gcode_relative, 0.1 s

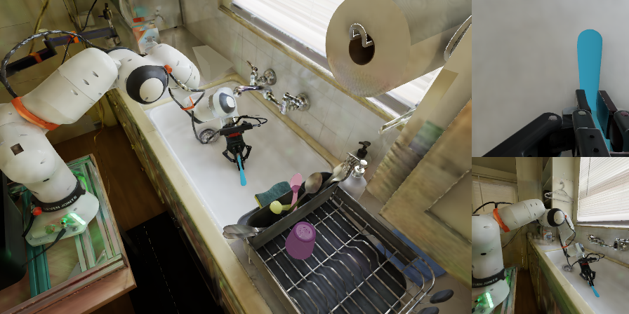R 615 -44 22, -17 -75 -64, -95 31 -10, 14. Camera 226 -662 934, 33 56 -76, 86 -51 0

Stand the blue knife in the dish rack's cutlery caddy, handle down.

G91 G1 X-14.8 Y-10.7 Z15.7 A-1.5 B-3.7 C-2.4 S0.0
